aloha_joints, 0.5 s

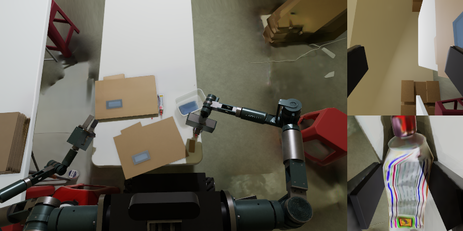R joints -16 76 -13 -74 80 69 -95, 427 -178 12, 0 2 -100, 35 94 2, 39. L joints -65 -26 126 -109 122 44 -70, 451 378 147, 89 -46 1, 1 0 -100, 70. Camera 61 -16 1291, 33 -2 -94, -3 -100 1
[-1.131, -0.449, 2.204, -1.898, 2.124, 0.773, -1.229, 0.87, -0.273, 1.332, -0.230, -1.299, 1.391, 1.208, -1.662, 0.49]

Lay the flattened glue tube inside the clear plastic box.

[-1.131, -0.449, 2.204, -1.898, 2.124, 0.773, -1.229, 0.88, -0.253, 1.318, -0.226, -1.325, 1.401, 1.223, -1.656, 0.42]
